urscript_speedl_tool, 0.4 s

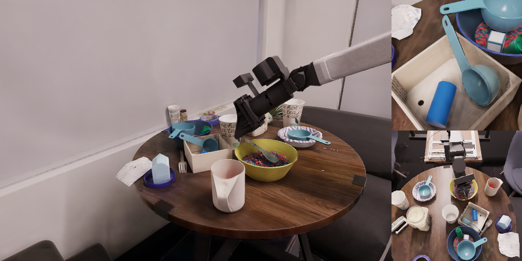R 111 290 645, -73 59 34, 48 9 87, 8. Camera 391, -3 38 93, 100 8 0

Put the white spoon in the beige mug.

speedl(in_tool([0.070, -0.084, -0.041, 0.06, 0.38, -0.05]), a=5)
rq_move(255)
